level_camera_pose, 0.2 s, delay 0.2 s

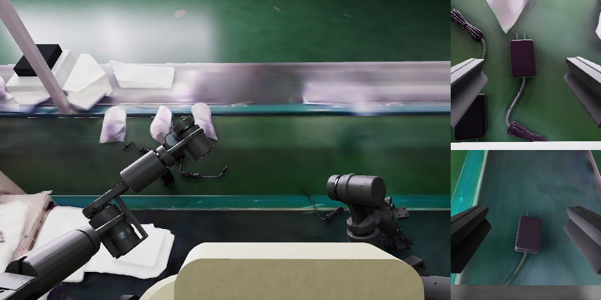R 493 791 331, 74 67 0, -1 1 -100, 70. L -185 817 662, -21 85 49, 89 -4 46, 72. Camera 895, -1 79 62, 100 2 0
R623698333574567500499501400070 L454704415479585549589496546072

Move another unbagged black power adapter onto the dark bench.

R624698333574567499498501400072 L452711419476582551588497547072
